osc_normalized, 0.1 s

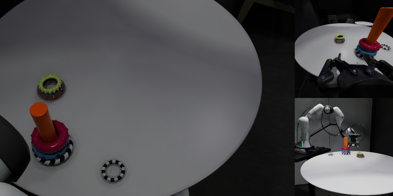R 614 167 57, 43 -81 -41, -88 -47 1, 88. Camera -2 -7 938, 55 -19 -81, -34 -94 -1

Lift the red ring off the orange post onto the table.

[-0.066, -0.096, -0.007, -0.003, -0.004, 0.012, -1.00]
